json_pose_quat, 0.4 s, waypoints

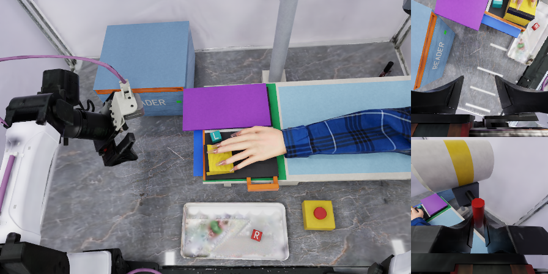R 500 -408 373, 70 72 0, 72 -70 0, 20. L 288 263 207, 27 -57 -77, -90 -43 0, 79. Camera -4 4 835, 43 11 -89, 6 -99 -10
{"right": {"position": [0.500, -0.408, 0.373], "rotation": [0.275, -0.650, -0.274, -0.653], "gripper": 0.020}, "left": {"position": [0.288, 0.263, 0.207], "rotation": [0.178, 0.795, -0.505, 0.285], "gripper": 0.079}}

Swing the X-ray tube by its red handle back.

{"right": {"position": [0.509, -0.413, 0.372], "rotation": [0.253, -0.655, -0.262, -0.663], "gripper": 0.018}, "left": {"gripper": 0.080}}
